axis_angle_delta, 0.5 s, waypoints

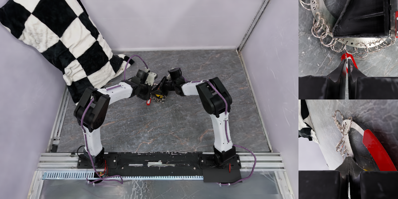R 409 27 15, 34 76 -55, -23 -50 -84, 0. L 360 51 29, 39 -41 -82, -54 -83 15, 2. Camera -167 14 956, 48 3 -88, 1 -100 -3

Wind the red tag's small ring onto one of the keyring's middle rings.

right position: 0.1 -0.9 -1.3; rotation: -0.68 0.52 -0.51 2.9
left position: -0.4 -0.8 0.4; rotation: -0.66 0.31 -0.68 2.1; gripper: 0.0
